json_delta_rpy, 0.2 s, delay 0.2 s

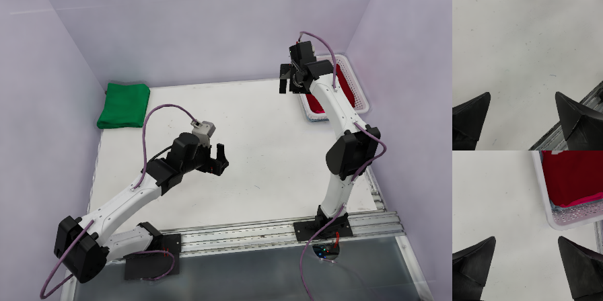R 468 -270 240, 62 -24 -75, -22 -97 12, 89. L 235 59 189, 56 -59 -58, -52 -79 31, 89. Camera -162 47 964, 48 -3 -88, -9 -100 -1

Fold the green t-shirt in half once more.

{"left": {"position": {"x": 22.2, "y": 19.1, "z": -3.9}, "rotation": {"roll": 0.9, "pitch": -0.5, "yaw": 1.6}, "grip": 0.90}}
